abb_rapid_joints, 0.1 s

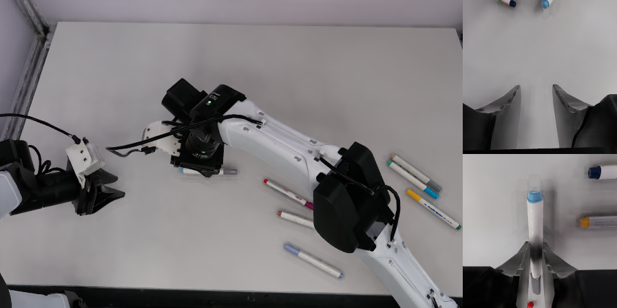R joints 49 147 133 -62 -11 -37, 329 107 31, 1 32 -95, 100 -2 0, 11. L joints 24 86 38 -31 62 77, 273 283 64, 44 -77 -45, -86 -51 2, 30. Camera -21 40 780, 46 1 -89, 3 -100 0
T_ROB_R: MoveAbsJ [49.5,146.7,133.1,-61.9,-11.0,-37.2], vmax, fine, tool0;
T_ROB_R: g_MoveTo 11.1;
T_ROB_L: MoveAbsJ [23.9,86.2,37.9,-31.2,61.8,76.7], vmax, fine, tool0;
T_ROB_L: g_MoveTo 30.0;

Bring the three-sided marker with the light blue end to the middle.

T_ROB_R: MoveAbsJ [49.5,147.0,130.9,-59.5,-12.0,-37.8], vmax, fine, tool0;
T_ROB_R: g_MoveTo 0.0;
T_ROB_L: g_MoveTo 29.6;
